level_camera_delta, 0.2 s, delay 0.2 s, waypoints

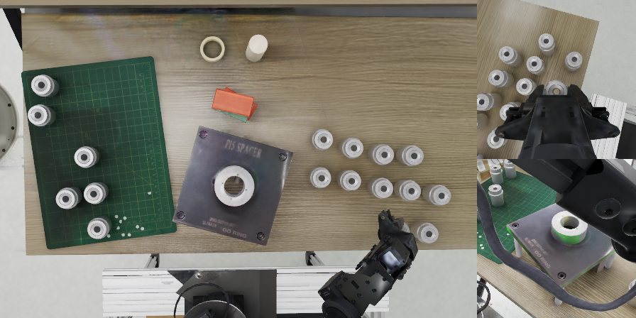R 280 760 -152, 51 85 16, 29 1 -96, 30. Camera 866, 5 100 -5, 100 -5 0

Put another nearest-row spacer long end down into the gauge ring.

R430480520500507501470
